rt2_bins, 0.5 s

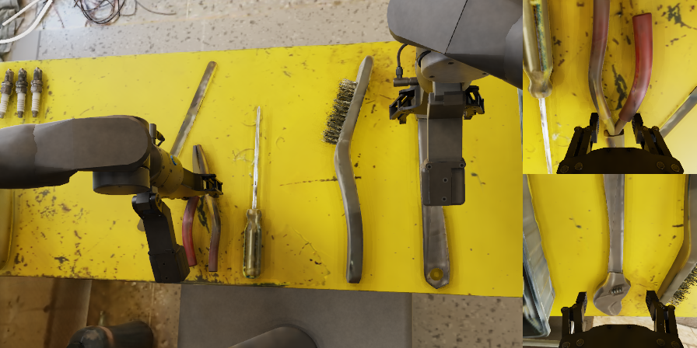R 365 -258 118, 0 0 -100, -4 100 0, 71. L 276 84 26, -1 0 -100, -9 100 0, 40. Camera 156 -206 843, 18 23 -96, 4 -97 -22

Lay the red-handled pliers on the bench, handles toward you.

0 128 128 128 128 128 128 1 129 128 125 128 128 128 182
